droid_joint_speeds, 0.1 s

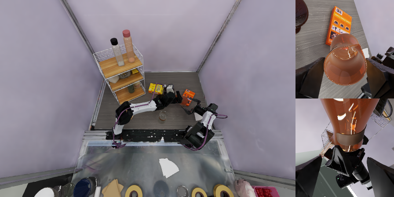R joints -44 61 32 -46 -75 67, 226 -283 193, 72 64 -25, -63 46 -62, 86. L joints -66 115 90 1 -20 -49, 277 -218 186, 67 -63 -38, -34 -72 60, 73. Camera -155 16 951, 49 2 -87, 0 -100 -2

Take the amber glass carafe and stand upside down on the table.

[0.36, -0.19, -0.47, 1.45, 0.20, 1.13, 0.00, 0.00, 0.00, 0.00, 0.00, 0.00, 0.00, 0.63]
